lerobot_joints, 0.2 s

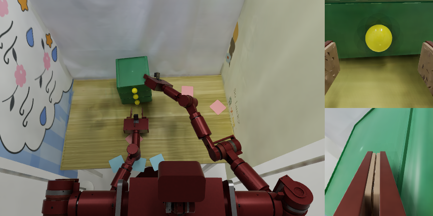R joints 151 -115 -91 -27 41 29 -5, 651 128 232, 66 69 -31, 30 -62 -73, 0. L joints 82 114 -74 -68 -76 -25 94, 527 189 46, 99 3 -16, 3 -100 0, 56. Camera -1 53 1313, 40 -1 -92, 0 -100 1
{"right_j1.pos": 150.8, "right_j2.pos": -114.6, "right_j3.pos": -91.2, "right_j4.pos": -26.5, "right_j5.pos": 40.5, "right_j6.pos": 29.3, "right_j7.pos": -5.1, "right_grip.pos": 0, "left_j1.pos": 81.9, "left_j2.pos": 114.4, "left_j3.pos": -73.7, "left_j4.pos": -67.6, "left_j5.pos": -76.4, "left_j6.pos": -25.0, "left_j7.pos": 94.1, "left_grip.pos": 76}

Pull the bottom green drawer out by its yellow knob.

{"right_j1.pos": 150.9, "right_j2.pos": -114.6, "right_j3.pos": -91.2, "right_j4.pos": -26.5, "right_j5.pos": 40.6, "right_j6.pos": 29.3, "right_j7.pos": -5.1, "right_grip.pos": 0, "left_j1.pos": 80.2, "left_j2.pos": 114.2, "left_j3.pos": -73.9, "left_j4.pos": -65.7, "left_j5.pos": -76.3, "left_j6.pos": -25.0, "left_j7.pos": 92.9, "left_grip.pos": 76}
